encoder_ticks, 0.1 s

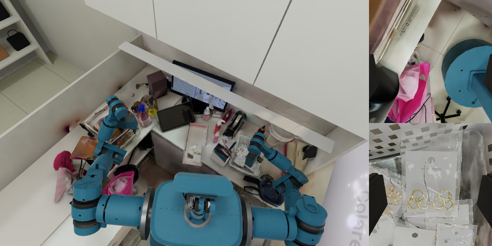R joints 143 -71 32 101 55 -121 7, 404 -366 88, -4 -17 -98, -84 54 -6, 62. L joints -132 -79 114 -114 -42 141 -46, 470 405 230, 4 -3 -100, -2 -100 3, 72. Camera -110 48 1288, 53 2 -85, 8 -100 2
3674,1244,2414,3201,2671,668,2132,62,549,1150,3340,748,1572,3654,1525,72

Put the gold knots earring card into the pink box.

3668,1253,2404,3202,2663,688,2129,61,549,1150,3340,748,1572,3654,1525,72
